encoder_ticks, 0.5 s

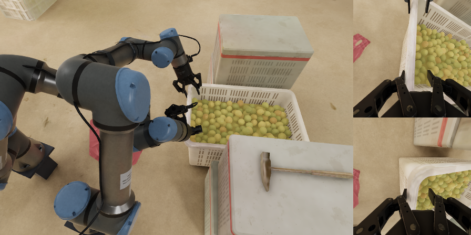R joints -85 -119 -85 -77 64 -10, 662 -261 284, -3 -48 -88, 52 -76 39, 56. L joints -153 -123 -91 -30 115 -85, 467 -373 288, 57 -3 -82, 51 -76 39, 56. Camera 42 -585 1073, 48 32 -82, 56 -83 0
1082,690,1080,1170,2776,1929,56,305,645,1010,1708,3353,1086,56

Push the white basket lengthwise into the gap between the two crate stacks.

1082,688,1076,1174,2767,1939,56,306,643,998,1732,3352,1086,56
